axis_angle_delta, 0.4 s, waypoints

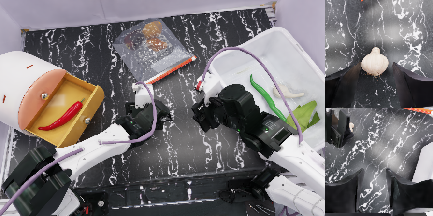R 246 -122 155, 58 50 -64, 64 -76 -1, 44. L 278 57 39, 66 -2 -75, -4 -100 0, 68. Camera 17 10 825, 35 -2 -94, -9 -100 -1

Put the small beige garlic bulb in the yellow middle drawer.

right position: 0.0 0.0 0.0; gripper: 4.4
left position: -0.2 0.3 -1.4; rotation: 0.43 0.80 -0.42 2.5; gripper: 6.8
